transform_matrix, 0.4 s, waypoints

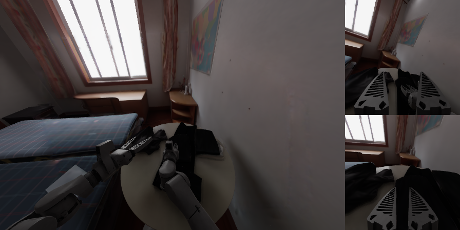R 557 42 66, 89 -5 -45, -1 -100 8, 42. L 439 204 261, 87 -46 -14, -39 -84 37, 119. Base. Camera 49 25 668, 84 1 -54, 0 -100 -2
right matrix: 0.452 -0.014 0.892 0.557 0.063 -0.997 -0.048 0.042 0.890 0.077 -0.450 0.066; gripper: 0.042
left matrix: 0.292 -0.388 0.874 0.439 0.272 -0.843 -0.464 0.204 0.917 0.373 -0.140 0.261; gripper: 0.119
base: 0.000 0.000 0.000

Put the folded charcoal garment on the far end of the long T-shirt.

right matrix: 0.455 -0.018 0.890 0.557 0.064 -0.997 -0.053 0.041 0.888 0.081 -0.452 0.102; gripper: 0.060
left matrix: 0.291 -0.387 0.875 0.439 0.272 -0.844 -0.463 0.204 0.917 0.372 -0.141 0.261
